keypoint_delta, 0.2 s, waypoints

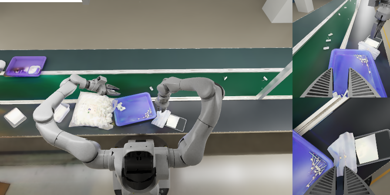R 133 1194 632, 1 100 1, 81 0 -59, 16. L -204 1107 747, 75 64 19, 29 -4 -96, 36. Camera 1326, 1 85 53, 100 -1 0

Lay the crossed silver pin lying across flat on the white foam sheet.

done
